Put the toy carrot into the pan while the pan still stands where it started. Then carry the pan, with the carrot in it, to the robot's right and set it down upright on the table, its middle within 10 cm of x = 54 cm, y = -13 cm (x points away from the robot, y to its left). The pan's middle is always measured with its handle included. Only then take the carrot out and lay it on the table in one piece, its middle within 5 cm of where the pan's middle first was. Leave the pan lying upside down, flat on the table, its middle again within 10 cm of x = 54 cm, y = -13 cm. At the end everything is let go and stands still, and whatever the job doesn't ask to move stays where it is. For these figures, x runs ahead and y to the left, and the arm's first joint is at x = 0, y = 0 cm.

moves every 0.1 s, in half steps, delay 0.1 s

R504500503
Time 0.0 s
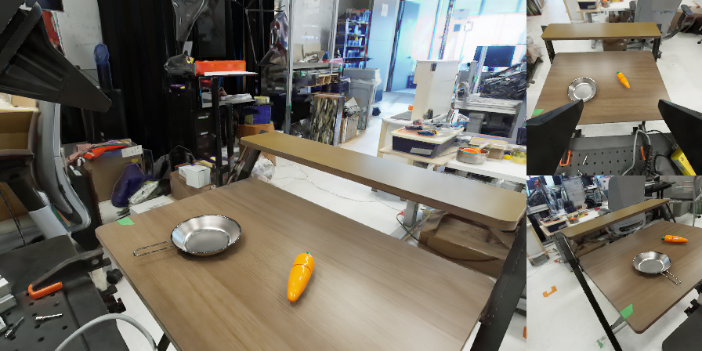C522 R461509319559564549564499423086

R513500510498498500500
R525504522496494501500
R538510532493490503500
R548516540491488503500
R559524548491486503500
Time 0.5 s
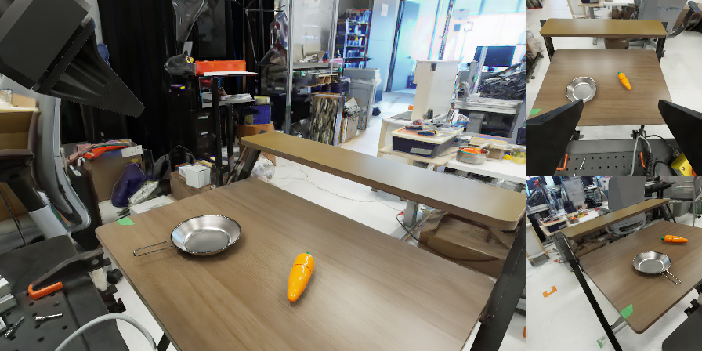C522 R468512325555568549568498427086

R569532553491484505500
R576542558491480505500
R584556558491480505500
R587570556491480505500
R587580554491480507500
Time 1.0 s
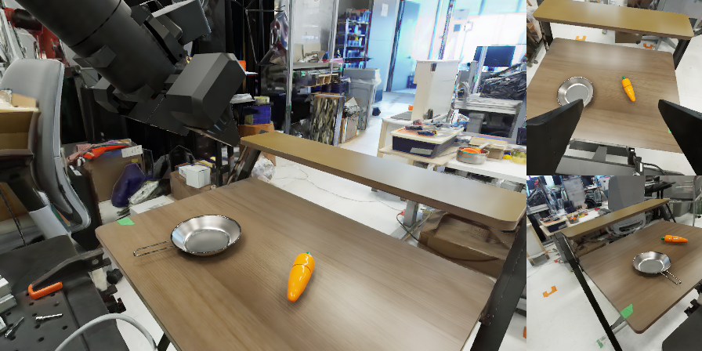C522 R488525339543575551579497439086

R583590549493478505500
R580598543495478505500
R573604536495480505500
R566602530497482506500
R557602523497484504500
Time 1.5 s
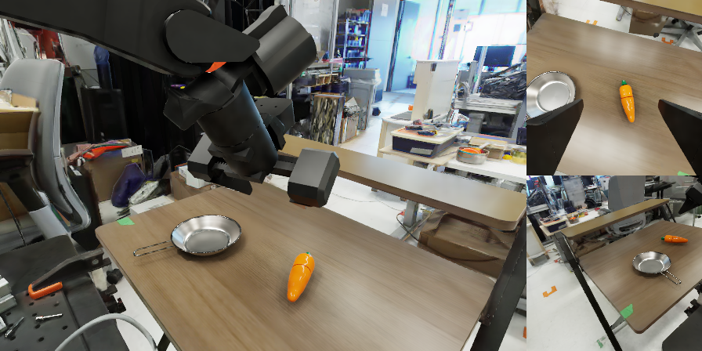C522 R507552348528580553588500453086

R548594516499484504500
R539586510499486504500
R529570507502490502500
R519552505502492500500
R511528506
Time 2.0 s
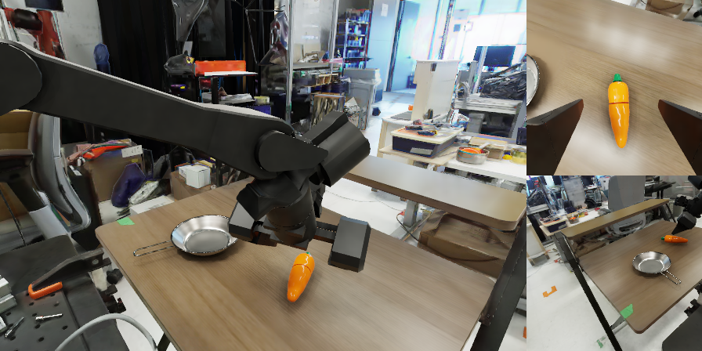C522 R515573350520580556593503462086

R506506503
hold
R502496500
R500496502
R500496502
hold
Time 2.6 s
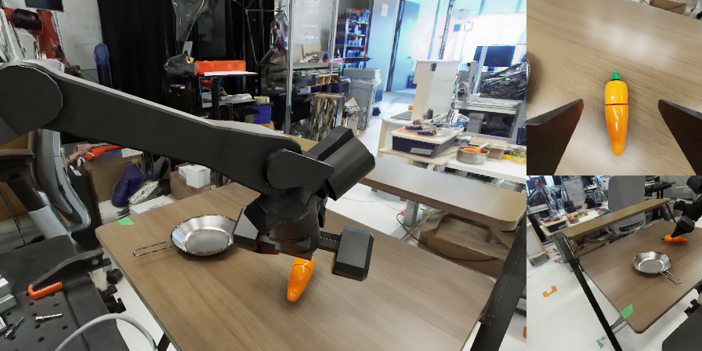C522 R516574350519580557593503464086

hold
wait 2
R500504500500500500495
R500510500500500500495
R496518499498500500495
R494526501498500502495
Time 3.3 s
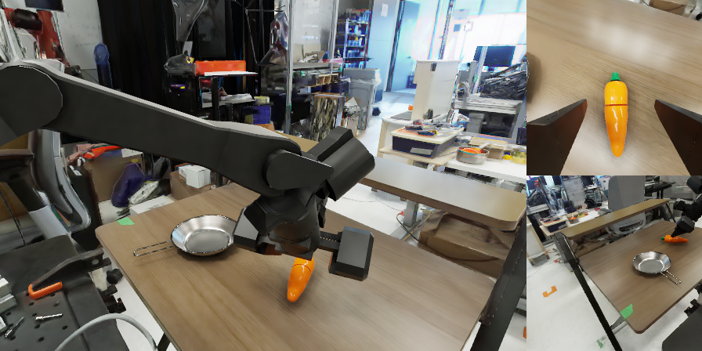C522 R515575350520580557593503464079

R494532501500500502495
R496528501500500500495
R497526504500500500495
R501524504500500502495
R501520504500500500495
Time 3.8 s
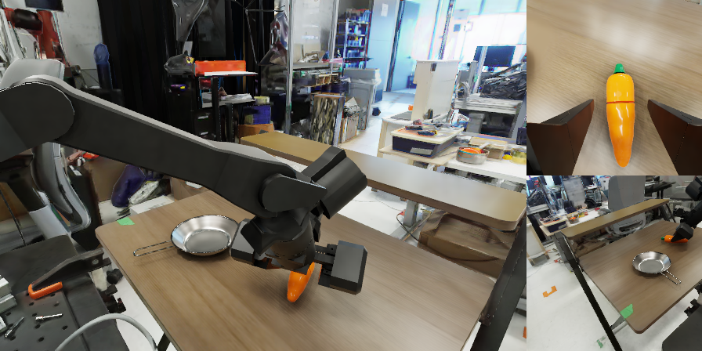C522 R515582351519580556593503464066

R499516504500500500495
R500508502500500500495
R500502500498500500495
R500500500498500500495
R500502498500500500495
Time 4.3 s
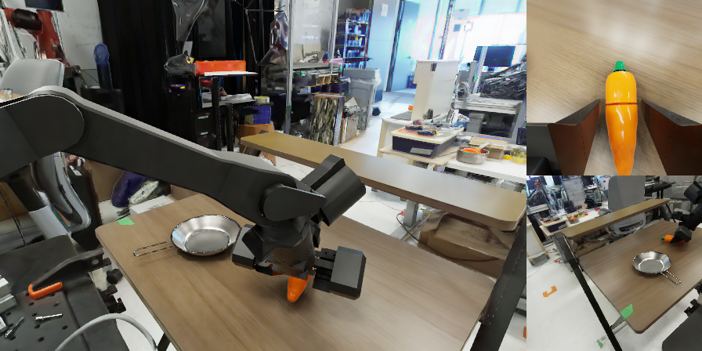C522 R515583351519581556593502464053

R498504500500500502495
R498502502500500500495
R502500498500500500495
R500500500500500500495
R500500500500500500495
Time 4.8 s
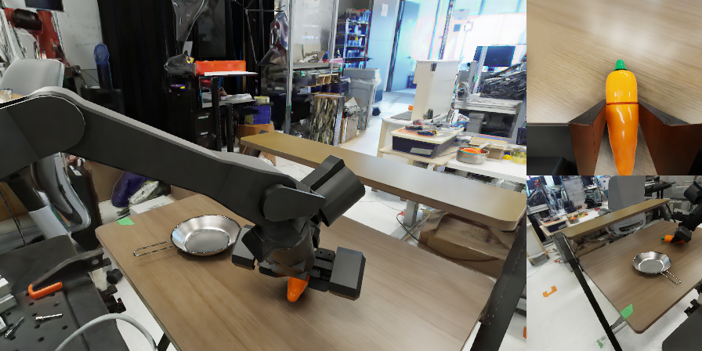C522 R515584352519580556593503464037

R498500500500500500495
R500500500500500500495
R502498500500500500495
R502498500500500500495
R500500500500500500495
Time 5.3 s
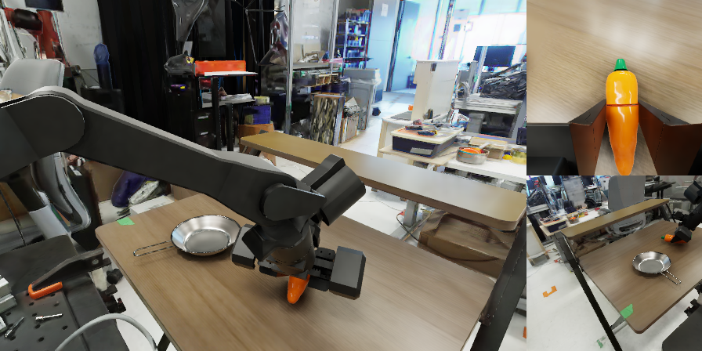C522 R515583352519580556593503464030

R498502500500500500495
R500494500500500500508
R502488500
R500480502
R500474498
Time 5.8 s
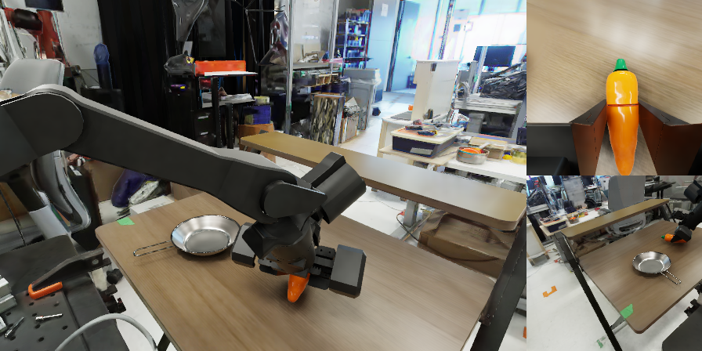C522 R515582352519581556593503464030

R500470498
R500470500
R500472502
R500470502
R500476502
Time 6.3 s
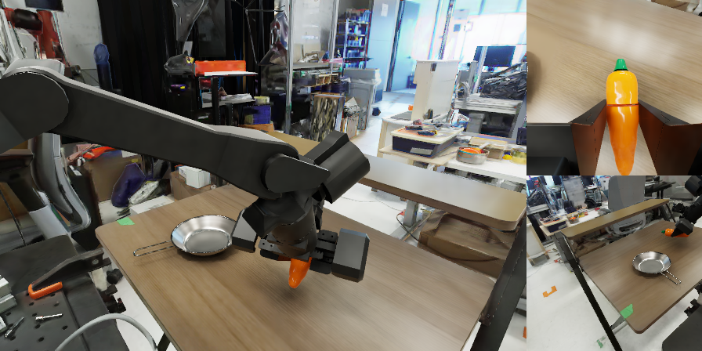C522 R515575352519581556593503464030

R500482500
R500492500
R500498498
hold
hold
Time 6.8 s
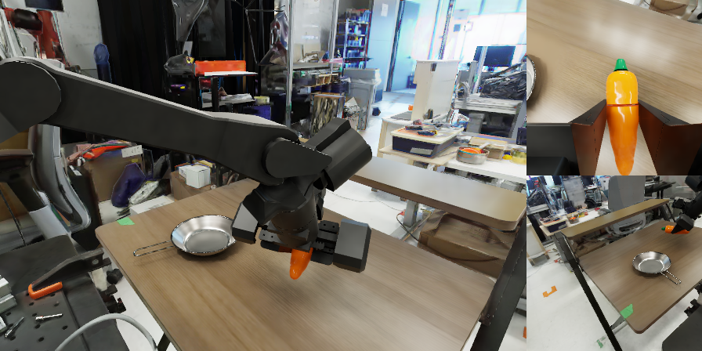C522 R515573352519581556593503464030

R495500507500502502500
R481504521497508504500
R462506539493514507500
R441512556488520510500
R427510568489526508500
R416510570489530506500
R408508569491534507500
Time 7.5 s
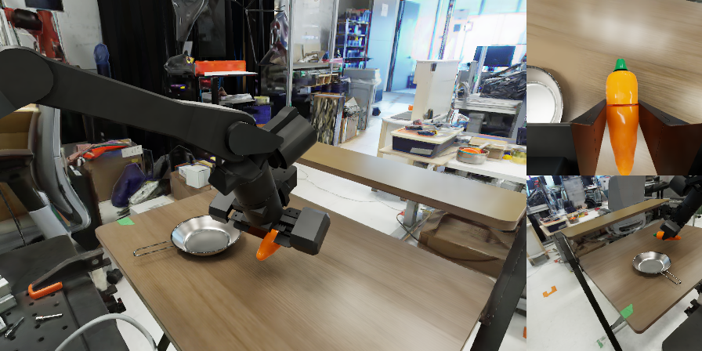C522 R500575366524587544585503447030

R405504564493534503500
R406502556494534499500
R414500545496530497500
R426496535500526498500
R444498524501520496500
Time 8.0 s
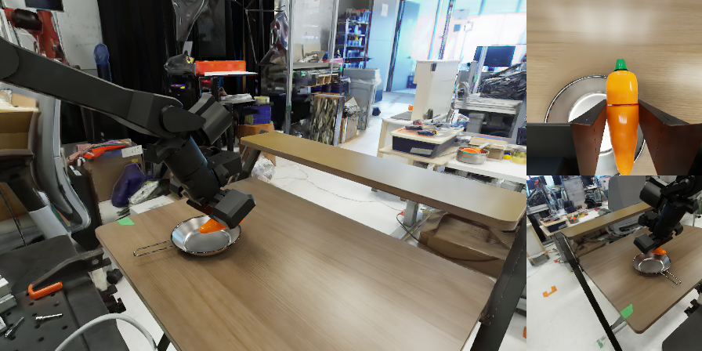C522 R478574379535588532568499427030

R466498513501512496500
R487500504
hold
hold
hold
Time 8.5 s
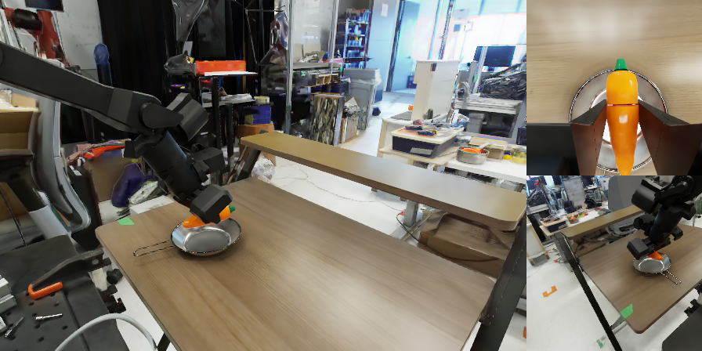C522 R474574381539587530564498423030

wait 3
R500504500
R496510499
R496518499
R494526497
R494526499
R494528499
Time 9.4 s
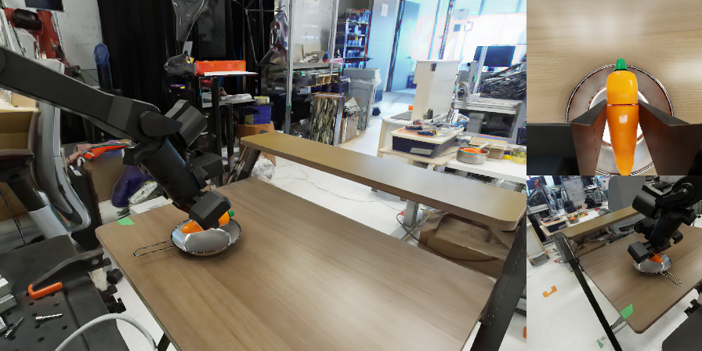C522 R473578380539587530564498423030

R494528497
R494524497
R496518497
R500510498
R500504500502500500514
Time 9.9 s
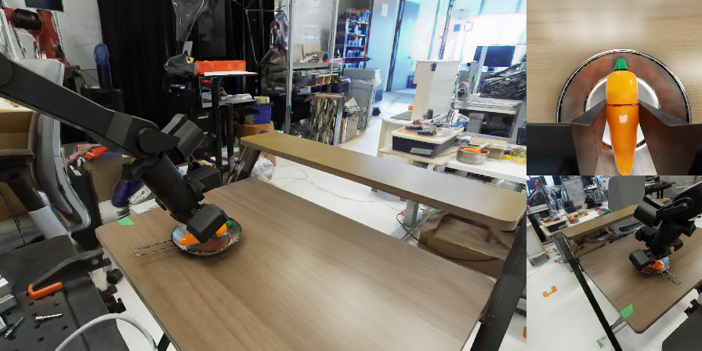C522 R472583380539587530564498424030

R500504498502502502512
R500502500500500502507
hold
hold
hold
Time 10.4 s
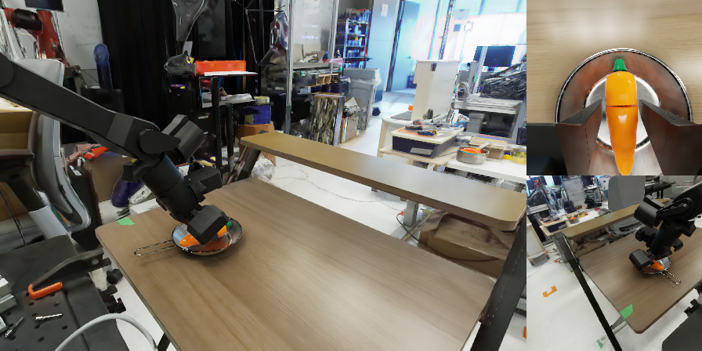C522 R472583380539587531564499423040

hold
R498496498500500500507
R498488500500500500507
R498480498500500500511
R498474498500500500508
R496470497500500500506
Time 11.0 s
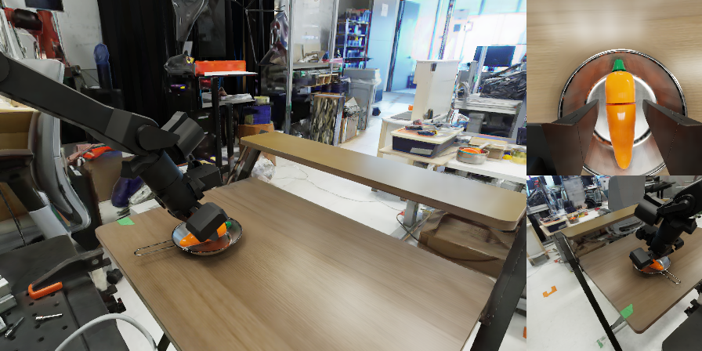C522 R472580380538587530564499423055

R498468500
R498470498
R498470500
R496476499
R498482500
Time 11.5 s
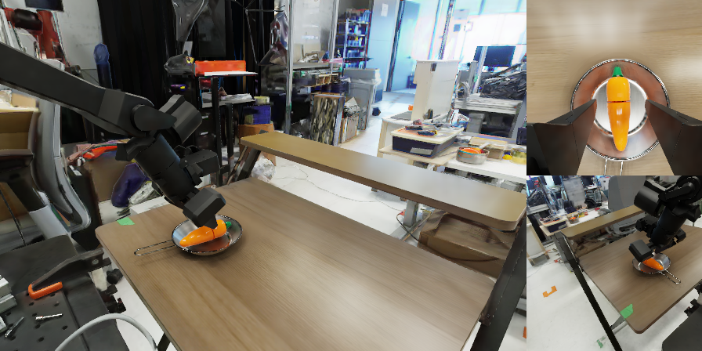C522 R471573379538587530564499423055

R500490500
hold
hold
hold
R494498499
R479500493500504498500
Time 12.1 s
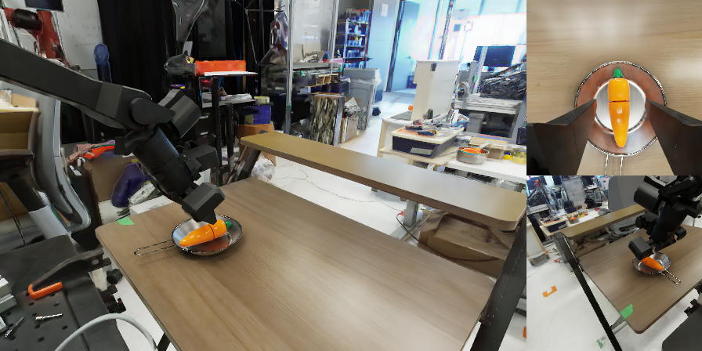C522 R471572379538587531564499423055

R458504483501508496500
R439508474503510494500
R431508465505512493500
R430510455505512493500
R431510451505512493500
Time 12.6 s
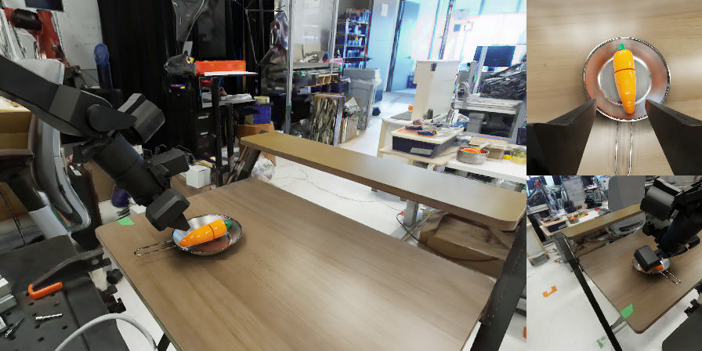C522 R456573372546584529558497418055

R439512450505510493500
R454510456505508495500
R474504472505506497500
R490502486
hold
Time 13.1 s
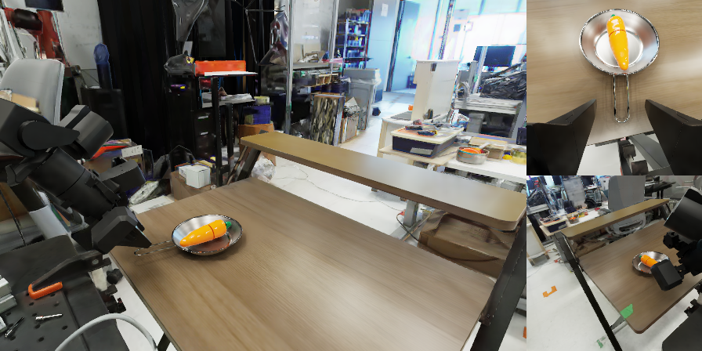C522 R446574364551581529553498415055

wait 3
R502504500498498500500
R504508501498498502500
R506514503495498505495
R507518505495498507495
R509520505495498507493
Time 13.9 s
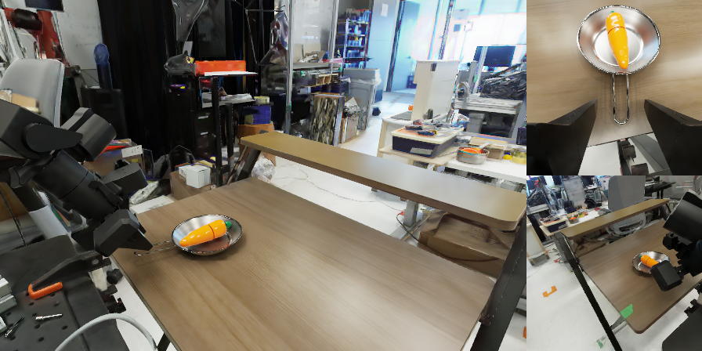C522 R447577364549583528553497415046

R508520503497498506500
R506514501
R504512501500500500495
R504516503498500500495
R504514503
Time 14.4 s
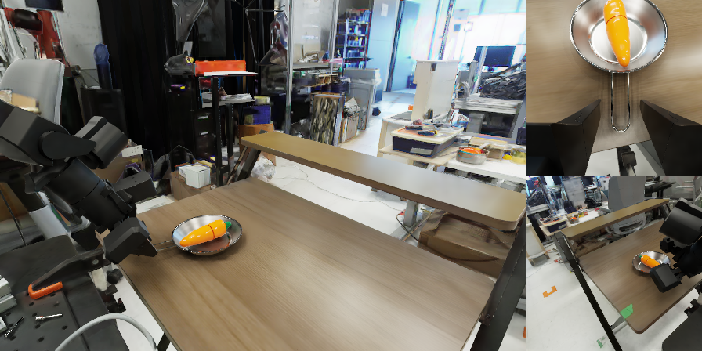C522 R449581364546585527554497416034

R504510503
R502508502
R502504500500500500470
R500502500500498500470
R500500502500498500483
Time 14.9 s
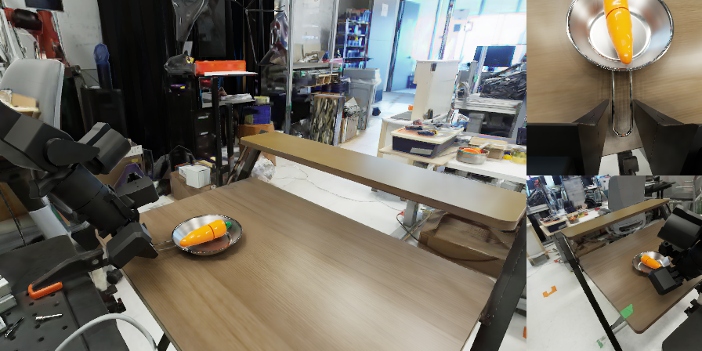C522 R449582364546585526554497416018

R502500500500500500491
R502500500500500500491
R500500502500500500491
R500494500
R500488500
R500480500
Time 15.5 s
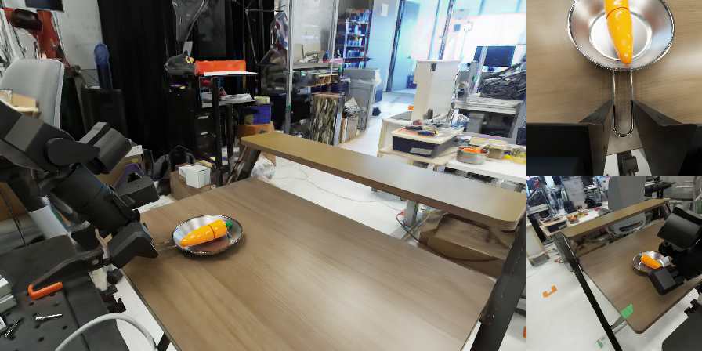C522 R449582364546585526554496416018

R500472502
R500474502
R500480502
R502488500
R502494500
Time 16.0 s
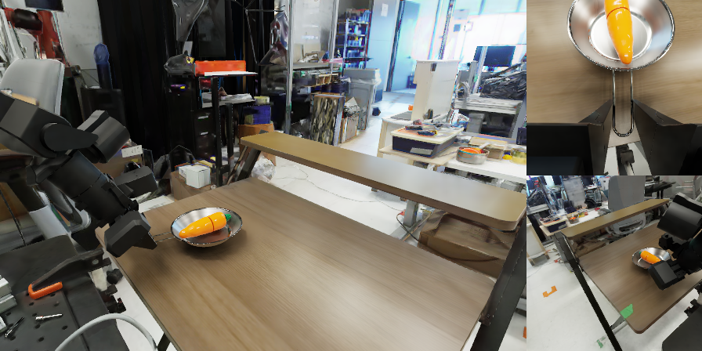C522 R449577365546585526554496416018

hold
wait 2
R510500498
R540502488500500502490
R579502474497498504490
R612504457497496506490
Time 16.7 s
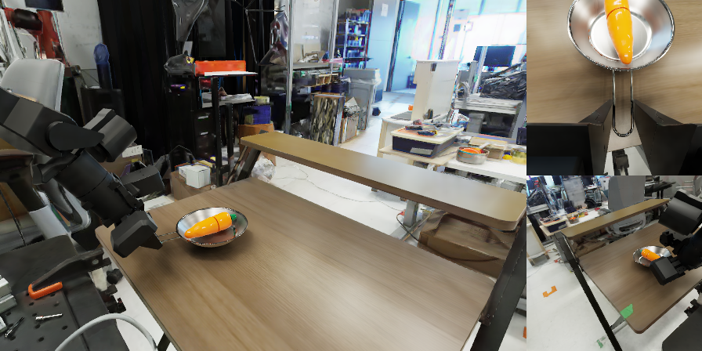C522 R457577362544586526554497416018

R635504436497496506490
R646504417499496504490
R649500402502494500490
R643500388502494498490
R629496388503494496490
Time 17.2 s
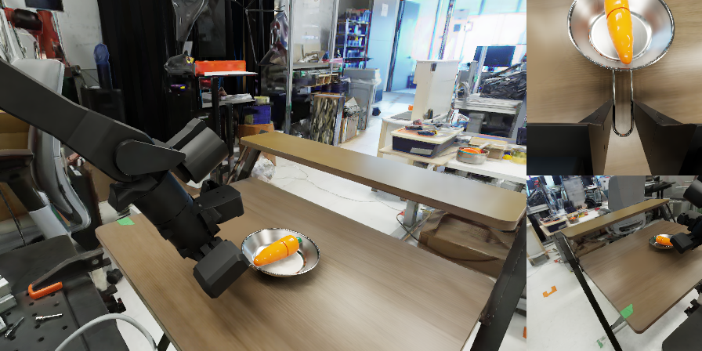C522 R492578340540587528558500418018

R605496395503496496490
R576496415503496494490
R542496448
R517498480
hold
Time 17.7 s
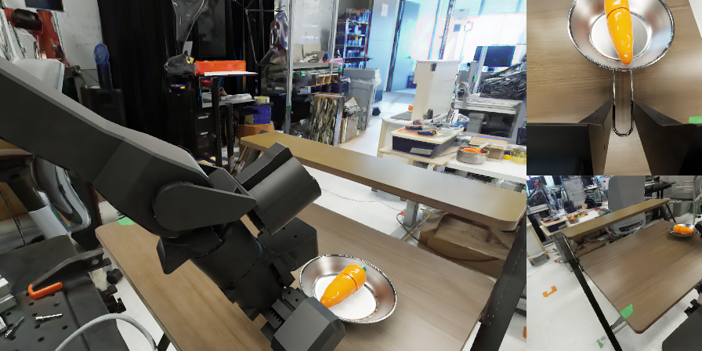C522 R508578323542585531559500420018

hold
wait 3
R498506500
R500510500
R498516500
R500520500
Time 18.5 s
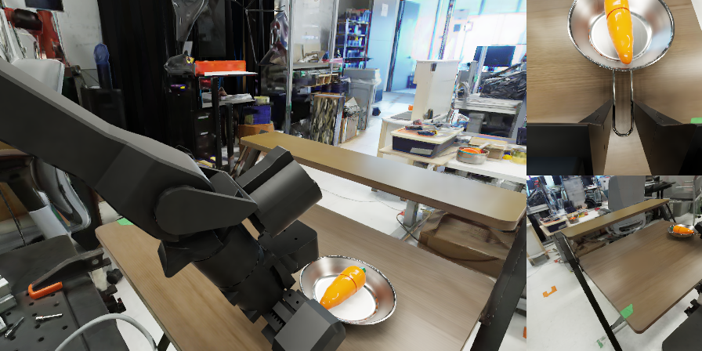C522 R508579323541586531560500420018

R498516500
R500508500
R500506500
R500504500500500500514
R500502500500500500513
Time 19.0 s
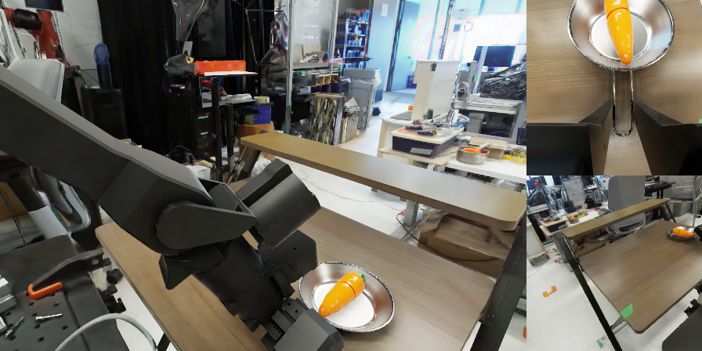C522 R508582323542585531560500420020

R500502500500500500511
hold
hold
hold
hold
R500496500500500502514
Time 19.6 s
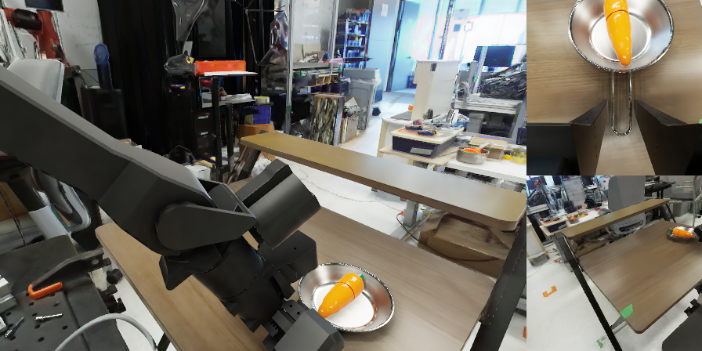C522 R508582323542585531560500420030

R502488500500500500514
R504478501500500500518
R502474502500500500509
R503470505500500500507
R503470505
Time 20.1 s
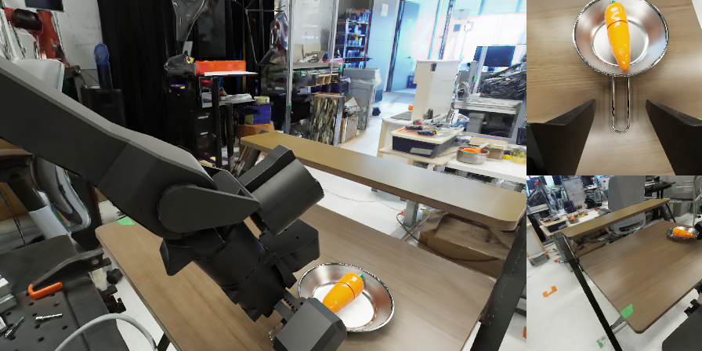C522 R509577323541586531560501420056

R504476503
R504480501
R502490502
hold
hold
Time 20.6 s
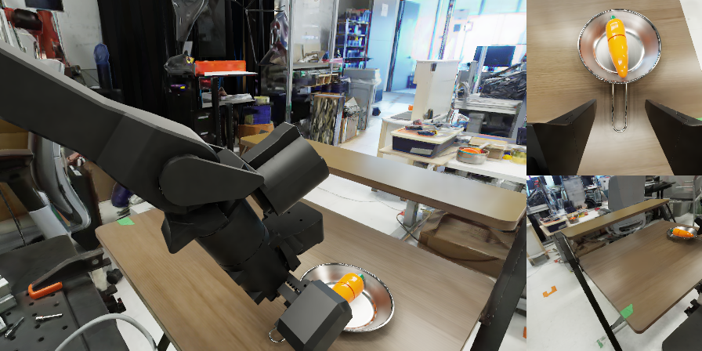C522 R509573324541586531560501420055

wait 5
R513498510502496498500
R543498533509488491500
R578496559515482484500
R591500569517476480500
R582502561517476482500
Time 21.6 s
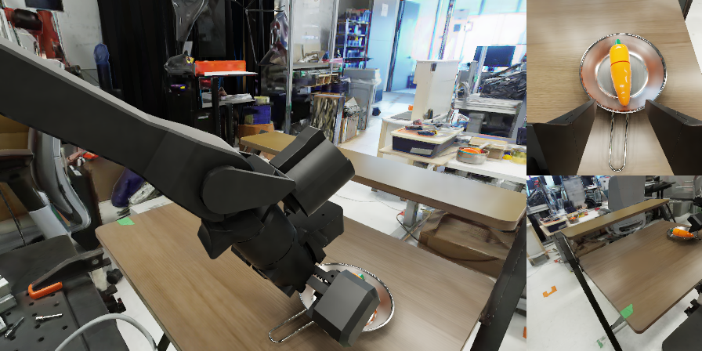C522 R522574333544579543568502427055

R552502540512484488500
R524500518505494495500
R505498505
hold
hold
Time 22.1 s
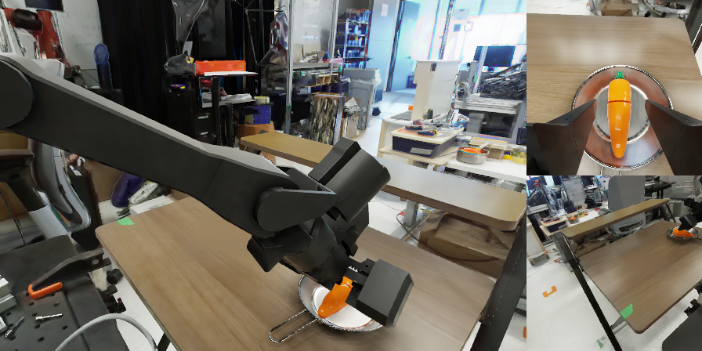C522 R529575339545574550573502432055

hold
R502502500
R502506502500502498500
R502516502500504500500
R502524502500506500500
R504524503500506500500
R506524503500506500500
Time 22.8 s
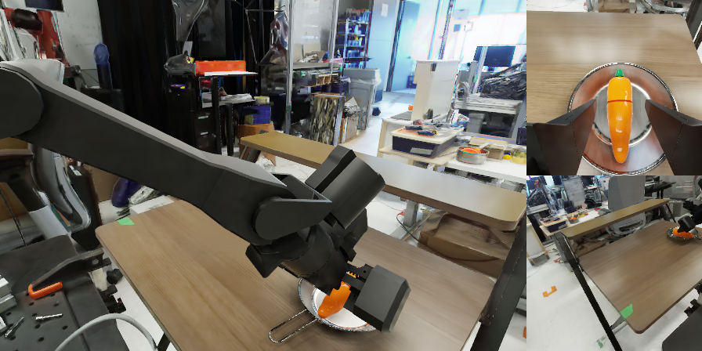C522 R529578339547574549571501430055

R505522505500504500495
R505520505500502500495
R503514505500500500495
R504510501
R502506500500500500495
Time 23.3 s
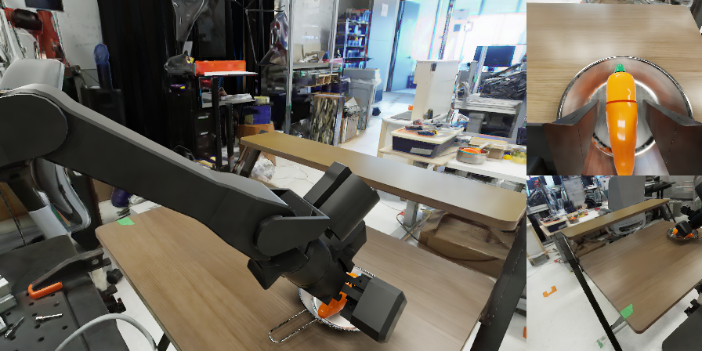C522 R530583340547574548570501429049

R500502502500500500495
R500500500500500500495
R500500500500500500495
R500500498500500500495
R500500500500500500495
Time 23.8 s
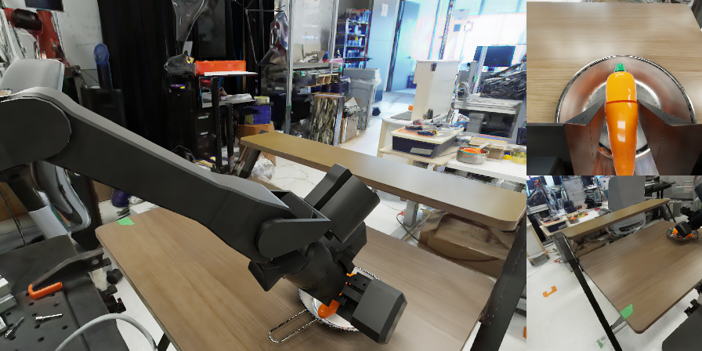C522 R530583340547574548570501429034

R500500500500500500495
R500500500500500500495
R500496500500500500495
R500490500500500500495
R500480500500500500495
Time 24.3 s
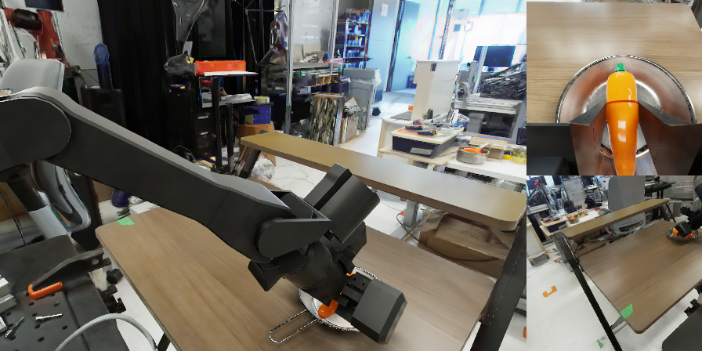C522 R530583340547574548570501429030

R500472500500500500508
R502468500
R502468500
R500472500
R500470500
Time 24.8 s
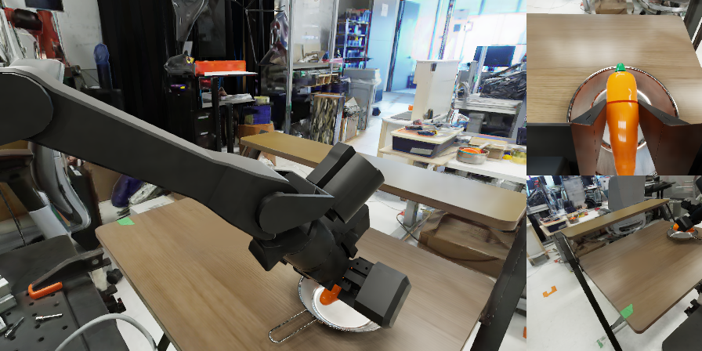C522 R530576340547574547570501429030

R500476502
R500482500
R500490500
R502496500
hold
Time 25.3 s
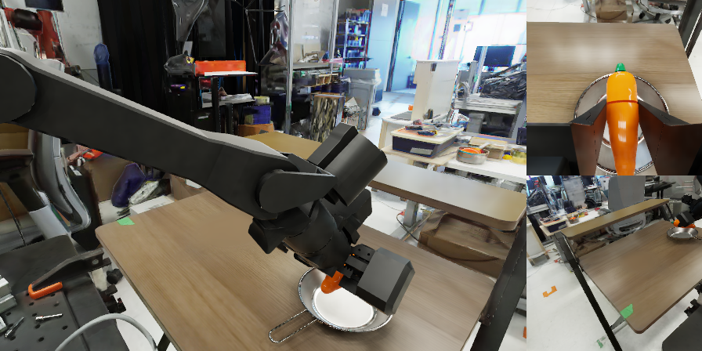C522 R530572340547574548570501429030

hold
hold
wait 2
R488500514
R454506552500494500500
R407516593500488500500
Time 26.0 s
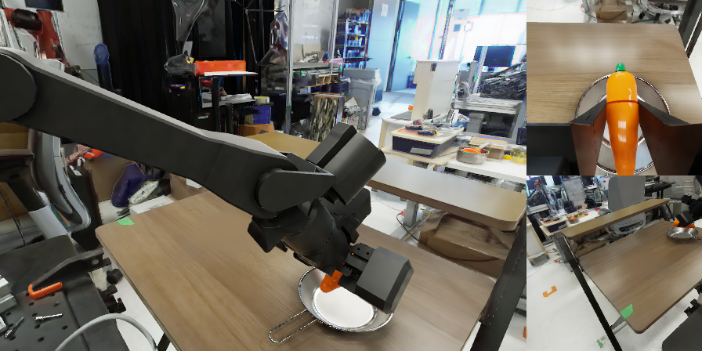C522 R527572343547574547570500429030

R361518624500484500500
R328524629500482500500
R312522617502482498500
R307524594502482498500
R324518566502484500500
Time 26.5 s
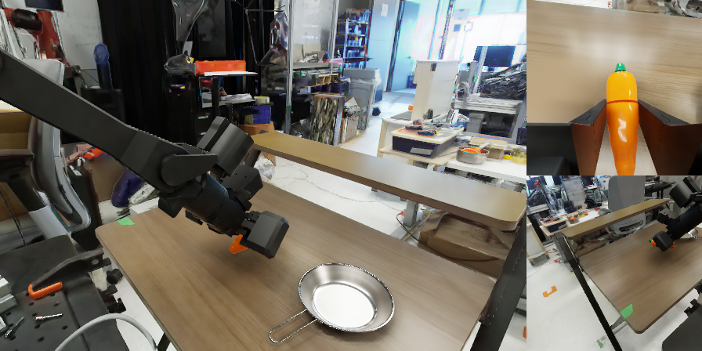C522 R485577373539573555581500442030

R358514539502488500500
R414508517500494500500
R467502505
hold
hold
